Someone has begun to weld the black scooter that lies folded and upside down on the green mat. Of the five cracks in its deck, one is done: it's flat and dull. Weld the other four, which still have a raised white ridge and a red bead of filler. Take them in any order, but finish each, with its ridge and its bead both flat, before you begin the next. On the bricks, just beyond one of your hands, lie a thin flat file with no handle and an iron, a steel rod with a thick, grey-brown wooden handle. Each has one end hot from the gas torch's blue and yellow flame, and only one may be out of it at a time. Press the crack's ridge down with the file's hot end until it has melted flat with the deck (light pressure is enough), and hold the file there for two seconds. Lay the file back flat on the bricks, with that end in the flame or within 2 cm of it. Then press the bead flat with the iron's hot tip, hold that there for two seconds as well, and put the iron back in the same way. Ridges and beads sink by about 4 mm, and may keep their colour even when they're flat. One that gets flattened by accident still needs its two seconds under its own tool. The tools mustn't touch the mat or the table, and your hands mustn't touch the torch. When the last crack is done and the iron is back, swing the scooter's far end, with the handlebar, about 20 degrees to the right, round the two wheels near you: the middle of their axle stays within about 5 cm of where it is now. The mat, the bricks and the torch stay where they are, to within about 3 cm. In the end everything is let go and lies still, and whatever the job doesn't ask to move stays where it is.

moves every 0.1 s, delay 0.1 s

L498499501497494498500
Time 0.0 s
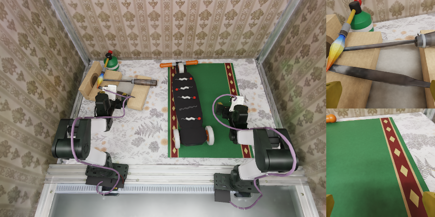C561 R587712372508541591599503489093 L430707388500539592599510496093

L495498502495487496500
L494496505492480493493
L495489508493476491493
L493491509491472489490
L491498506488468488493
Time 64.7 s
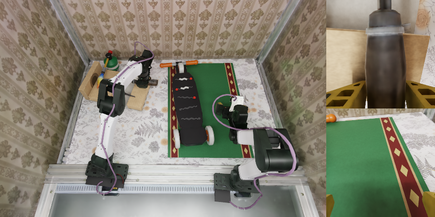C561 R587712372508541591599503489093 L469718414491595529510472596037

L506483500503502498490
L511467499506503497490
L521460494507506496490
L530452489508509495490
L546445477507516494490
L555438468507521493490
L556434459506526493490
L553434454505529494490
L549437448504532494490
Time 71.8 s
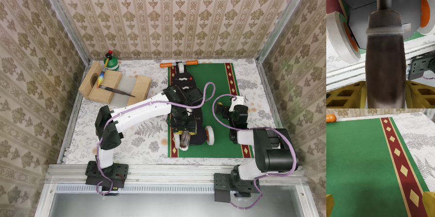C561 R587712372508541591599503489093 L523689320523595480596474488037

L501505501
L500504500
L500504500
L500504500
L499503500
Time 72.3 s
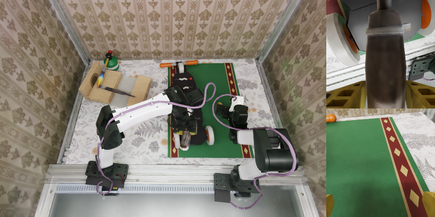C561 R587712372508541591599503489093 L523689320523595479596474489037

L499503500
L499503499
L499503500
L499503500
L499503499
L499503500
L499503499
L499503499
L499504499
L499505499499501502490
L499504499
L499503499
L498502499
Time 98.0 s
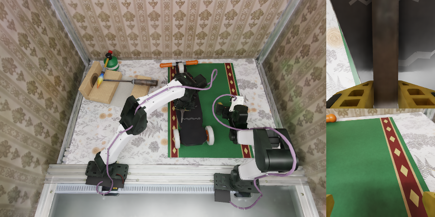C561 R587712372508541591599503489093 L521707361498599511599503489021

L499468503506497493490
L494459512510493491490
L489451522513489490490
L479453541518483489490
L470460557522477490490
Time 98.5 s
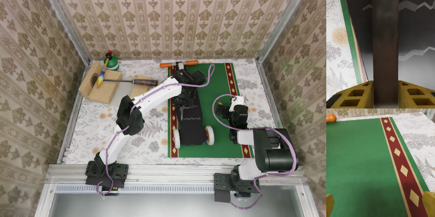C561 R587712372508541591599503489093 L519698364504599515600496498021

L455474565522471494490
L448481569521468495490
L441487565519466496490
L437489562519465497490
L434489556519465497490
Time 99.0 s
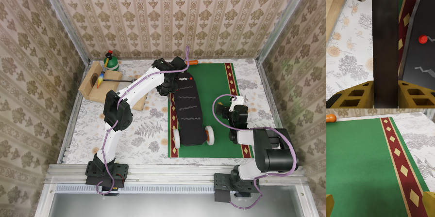C561 R587712372508541591599503489093 L496698384495596526593494537021

L433488552519465497490
L430487546520465497490
L427487543520465498490
L425488537520465499490
L424488534521466500490
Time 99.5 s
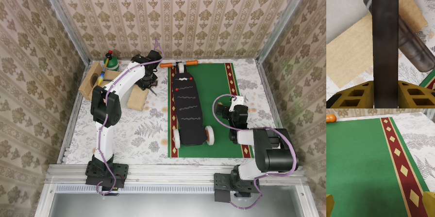C561 R587712372508541591599503489093 L471701396484595529570490571021

L427492528519468502490
L430495524517471504490
L438508520513475506490
L444520515508479507490
L455525512505485508490
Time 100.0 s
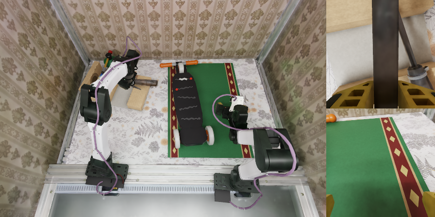C561 R587712372508541591599503489093 L444706401472592526538486591021

L463530510502489508490
L473533509500493508490
L480533506498495508490
L491529497494499504490
L499527487490503500490
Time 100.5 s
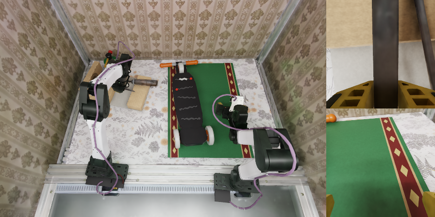C561 R587712372508541591599503489093 L434716401467593518527491596021

L500520489492503500490
L499516491494503501490
L497514494495502502490
L496513496496502503490
L495512496496502503490
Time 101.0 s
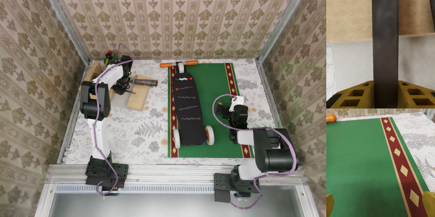C561 R587712372508541591599503489093 L435718399469594514527494596021

L495511497497502504490
L495509498498502503490
L495506499499502503490
L496502502
L497499504
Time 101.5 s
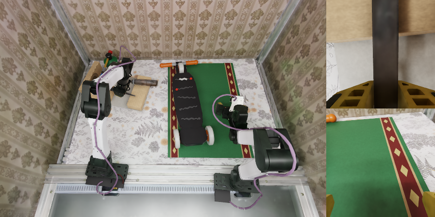C561 R587712372508541591599503489093 L435721397469594511530499596021

L497498505502500502490
L498499504
L499499503
L499499503
L500499502
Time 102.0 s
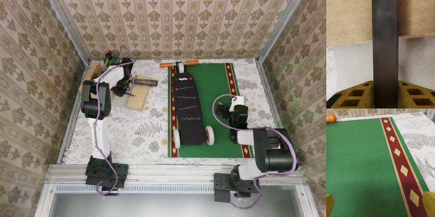C561 R587712372508541591599503489093 L434721398467594512530498595021

hold
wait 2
L500510498498500500490
L500520496495500501490
L500524495494500501490
L499522494494500501490
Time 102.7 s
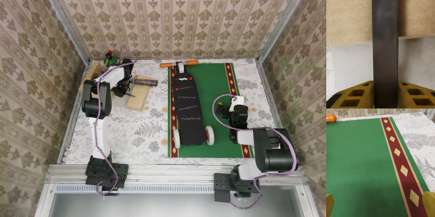C561 R587712372508541591599503489093 L434725398466594510530501595021

L500515494495500500490
L500515494495500500490
L500508496497500500507
L500501498499500500500
L500501498499500500534
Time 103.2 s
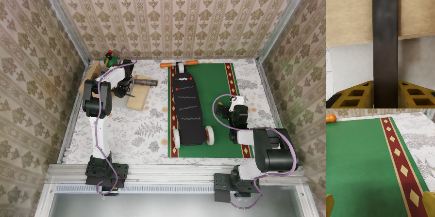C561 R587712372508541591599503489093 L434725398466594510530501595021

L501501498499500500533
L501501498499500499520
L501502497
L502502497
L502502497
L502489500502500498505
L503477502506500498505
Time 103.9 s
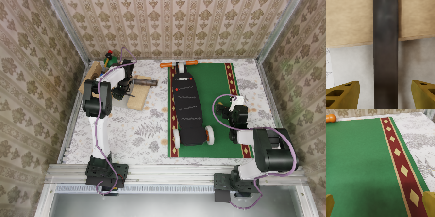C561 R587712372508541591599503489093 L433725398465593510530501595054

L509464508510500496507
L515450513514500494505
L528442518518499489506
L540439521520498484500
L557451521518496479500
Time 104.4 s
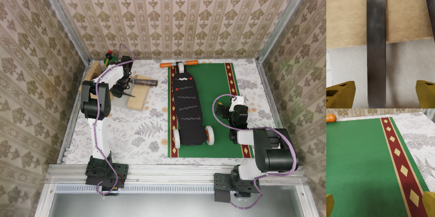C561 R587712372508541591599503489093 L436715403469593520529489595065

L570464520514496476500
L576473519512494475500
L576481517509493475500
L567499511503493478500
L559512507499493481500
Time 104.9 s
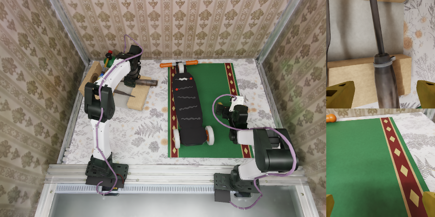C561 R587712372508541591599503489093 L458704411488593535520467592065

L545521503496494486500
L535522502495495489500
L525520501495497492495
L518518500495498494495
L506515499496498499493
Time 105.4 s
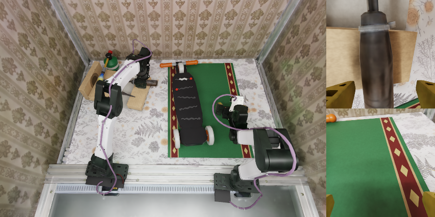C561 R587712372508541591599503489093 L469714414495595531511470595061

L496513499498497504500
L496507498499497503500
L497503498500497502500
L501502497
L503502497
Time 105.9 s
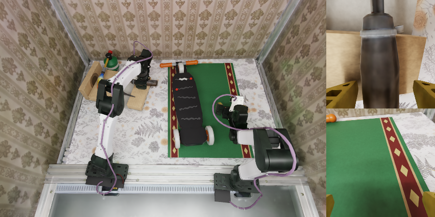C561 R587712372508541591599503489093 L468717414492595530511471595057

L503502497
L503502497
L502502497
L501502497
L501502498
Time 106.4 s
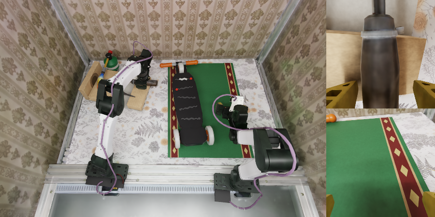C561 R587712372508541591599503489093 L468717414491595529509471595057

L501501498
hold
hold
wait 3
L501500499499501500460
L501500500499501500460
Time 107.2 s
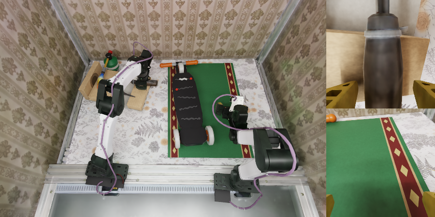C561 R587712372508541591599503489093 L468718414491595529509472596039

L501500500500501500461
L501499501500500500464
L501500501500500500464
L501499501500500500464
L505484500503501499490
L509469500506502497490
L519461494507505496490
L528454488507508496490
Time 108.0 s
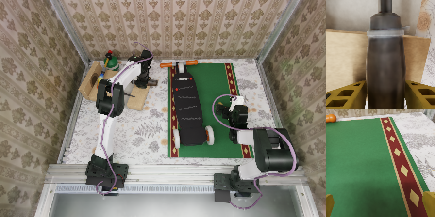C561 R587712372508541591599503490093 L468718413491595529509472596037

L541447477506514495490
L547439470507518494490
L546432463507522493490
L544430459506524492490
L542431454505528492490
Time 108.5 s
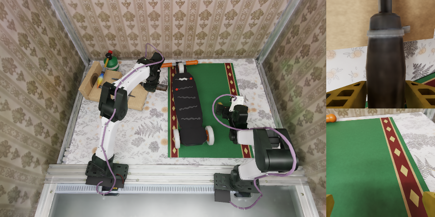C561 R587712372508541591599503490093 L487710399500596526529475592037

L541435451504530492490
L539441445503532492490
L537444442503534491490
L534447438502535491490
L533447437502535490490
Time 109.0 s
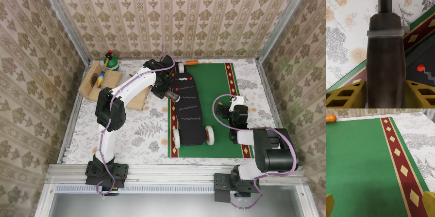C561 R587712372508541591599503490093 L501699379513597520557477579037

L530449434502535490490
L527452432502536489490
L522455431501536488490
L518457432500535488490
L514462438499532488490
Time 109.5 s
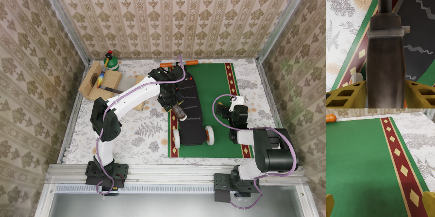C561 R587712372508541591599503490093 L512690353523597505584478549037

L512467443499530489490
L509473454499525490490
L506476462499521491490
L510481477499514490490
L514484489500509489490
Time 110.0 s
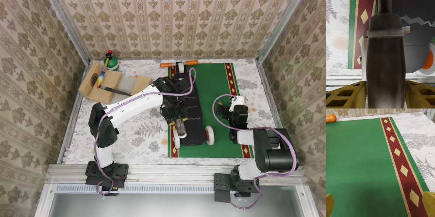C561 R587712372508541591599503490093 L515689333523597490595480522037

L513483496501506489490
L511483498502505490490
L511483499502504490490
L511483499502504490490
L511483499502503490490
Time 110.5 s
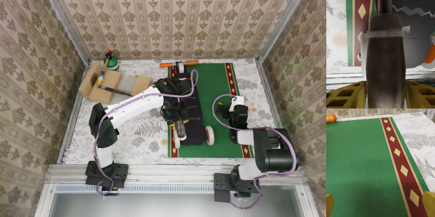C561 R587712372508541591599503490093 L515689332523597489596479520037

L511483499502503490490
L510484500502503491490
L508484501503502492490
L505485501503501493490
L503487501502500495490
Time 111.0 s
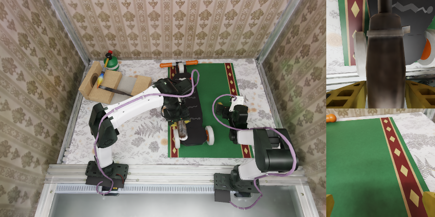C561 R587712372508541591599503490093 L518688332528595488595474517037

L501489501502500496490
L500494501
hold
hold
hold
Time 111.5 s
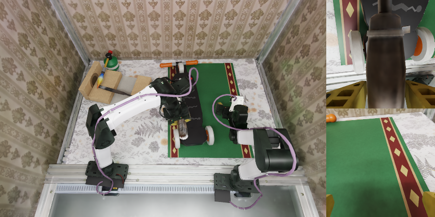C561 R587712372508541591599503490093 L518685332531594489594471517037

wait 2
L500507503499499502490
L500514505498499504490
L501518505497499505490
L502522504496499506490
L503525504496499506490
L503527504496499507490
L503521503497500505490
L502516501497500504490
L502513501498500504490
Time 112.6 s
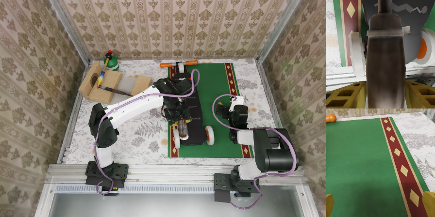C561 R587712372508541591599503490093 L518688332529595488595473517037

L502513501498500504490
L501513501498500504490
L501513502498500504490
L501513502498500504490
L501512501498500504490
L499509500498500503490
L498506500
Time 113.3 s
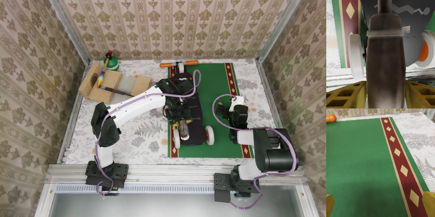C561 R587712372508541591599503490093 L519690333527595487595475517037

L498504499
L498504498
L498504498
L497504498
L497503498
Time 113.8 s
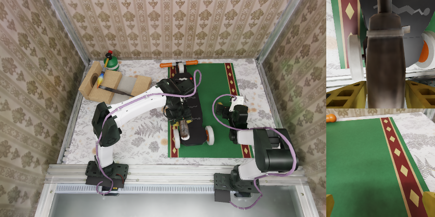C561 R587712372508541591599503490093 L520690333527595487595475517037

L497503498
L497503498
L498503499
L498503499
L499502499
L499502499
L498501499
L499501499
L499501499
L499501499
L499501499
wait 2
L499501499
L499502499
L499503499
L499504499
L499504500
L499503500
L499503500
L499503500
L499503500
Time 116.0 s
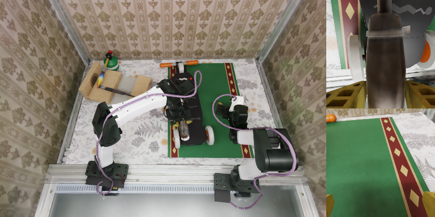C561 R587712372508541591599503490093 L520691333527595486596476516037

hold
hold
hold
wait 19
L498485501502498497490
L496471501505497494490
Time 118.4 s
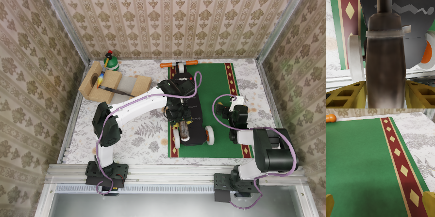C561 R587712372508541591599503490093 L520692333527595486596476517037

L496460512510493491490
L496449521515491488490
L498444540521487486490
L500443558527483485490
L501459575526478488490
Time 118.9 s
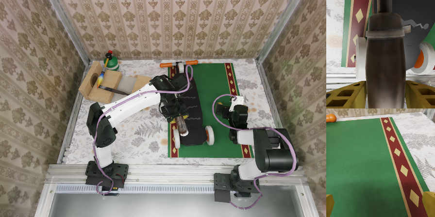C561 R587712372508541591599503490093 L514685339530595494590474535037

L503471586525475490490
L499477589523473492490
L496484590522472494490
L490491589520471496490
L484493587519471497490
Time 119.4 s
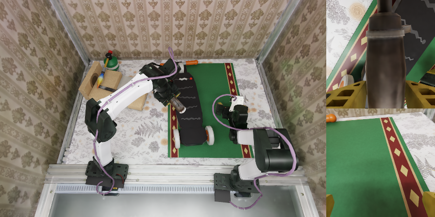C561 R587712372508541591599503490093 L507687367527595517569469565037

L479492586520471498490
L475492584520472499490
L470494581520472500490
L466497578519472502490
L463500573518474503490
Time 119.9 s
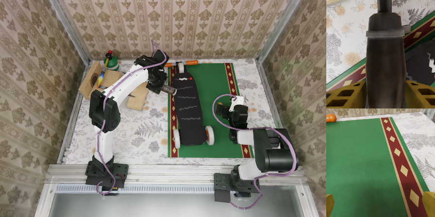C561 R587712372508541591599503490093 L491695391514595528537469588037

L461501570517476505490
L461502564516479506490
L461502560516482507490
L467503552515487507490
L471503547514492507490
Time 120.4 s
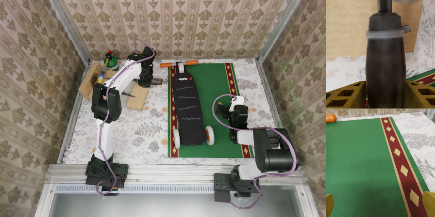C561 R587712372508541591599503490093 L473707408499595531508470595037

L481500542514496507490
L487497539514499507490
L498502522507505505490
L506507506500509503490
L509502504500510503490
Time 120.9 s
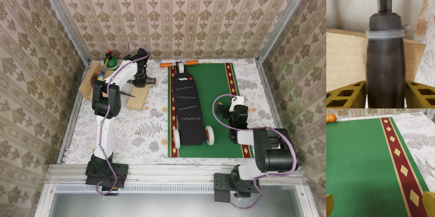C561 R587712372508541591599503490093 L466715412495596529500471596037

L509498505502510503490
L508494508504509503490
L508493509504509503490
L508493509504509503490
L508493509504509503490
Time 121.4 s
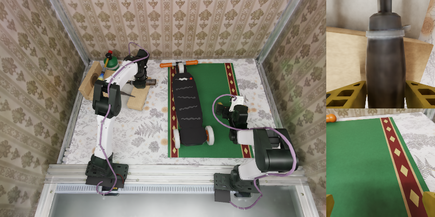C561 R587712372508541591599503490093 L466716412496596527501473596037

L508493509504508503490
L506493508504507503490
L503493507504505502490
L503494505504503502490
L502495504503501501490
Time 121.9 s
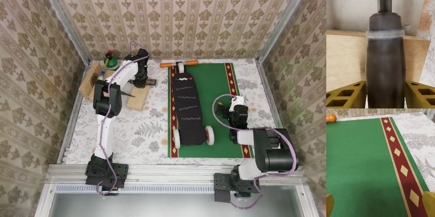C561 R587712372508541591599503490093 L467716412496596527509473596037

L501495505503500501490
L499495505503499501490
L498495505503498501490
L497497503
L498498502
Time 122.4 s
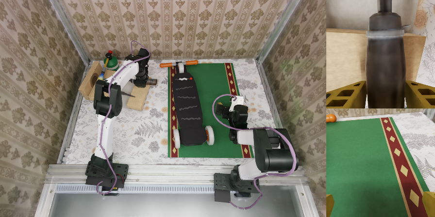C561 R587712372508541591599503490093 L468715413496596529510471595037

L499498501
hold
hold
hold
L500510498498499500490
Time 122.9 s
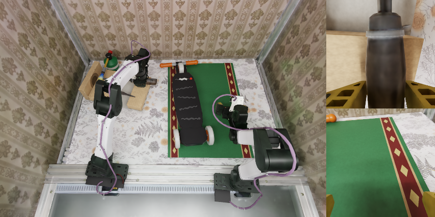C561 R587712372508541591599503490093 L467715414495595530509471595037

L499521497495500501490
L499525496494500502490
L499529495493500502490
L499523496495500502490
L499516496496500501490
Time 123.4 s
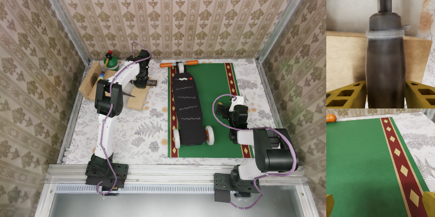C561 R587712372508541591599503490093 L467718413494596528509473596037

L499509497497500500507
L500502498499500500500
L500502498499500500520
L500503498499500500519
L500504496498500499512
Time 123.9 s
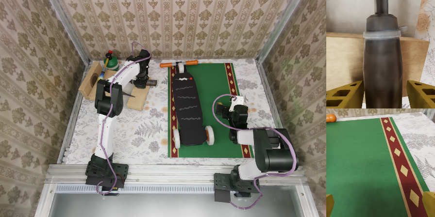C561 R587712372508541591599503490093 L467717414493595530509471595049

L501507493496501498500
L501507491495501498500
L501507490495501498500
L500503488495501498500
L499498486496501498500
L495489484498503499508
L491479484499504500508
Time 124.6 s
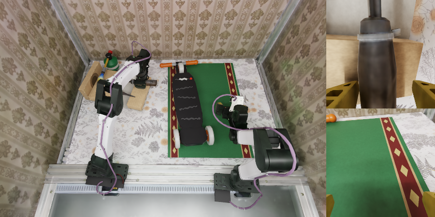C561 R587712372508541591599503490093 L466717414492595530509471595059

L480473484500505504508
L469474484500506507500
L450487477496507514500
L436499474492507520500
L433510472488508523500
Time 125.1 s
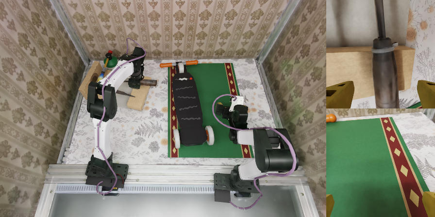C561 R587712372508541591599503490093 L456708409486593533517470594066

L435517470486509523500
L446528469482509521500
L455535469480509518500
L469535475482507514500
L477540476481505511500
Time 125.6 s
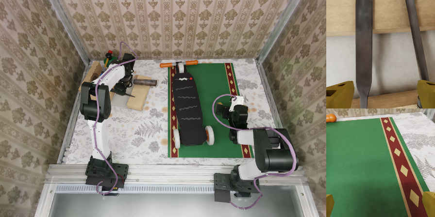C561 R587712372508541591599503490093 L438715402468592522529487595066

L483542478482504508492
L486544478482502507492
L489530484488500505491
L491516491493499503495
L492510492495499503500
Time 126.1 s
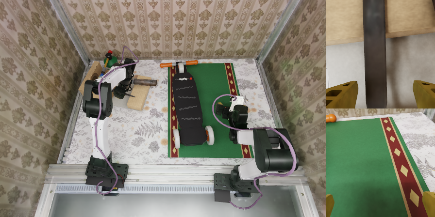C561 R587712372508541591599503490093 L436722400465592515531496595055

L492510492495499503500
L492510492495499503500
L492510492495499502500
L493510492495499502500
L493510492495499502500
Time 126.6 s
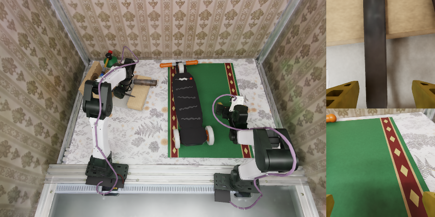C561 R587712372508541591599503490093 L435722400464592515531496595055

L495510492495499502500
L497510492495500501500
L498507493496500501500
L499504495
L499502496
